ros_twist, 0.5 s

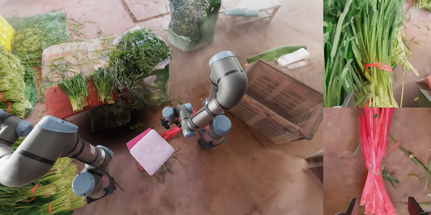R 224 -252 182, 6 -34 -94, 98 18 0, 72. L 451 762 430, 14 31 -94, 90 -43 0, 88. Camera -183 61 1347, 44 -19 -88, -39 -92 0

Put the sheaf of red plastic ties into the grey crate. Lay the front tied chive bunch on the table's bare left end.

right_twist: {linear: {x: 0.009, y: -0.043, z: -0.111}, angular: {x: 0.00, y: 0.00, z: 0.00}}
right_gripper: {position: 0.072}
left_twist: {linear: {x: 0.020, y: 0.046, z: -0.120}, angular: {x: 0.00, y: 0.00, z: 0.00}}
left_gripper: {position: 0.088}
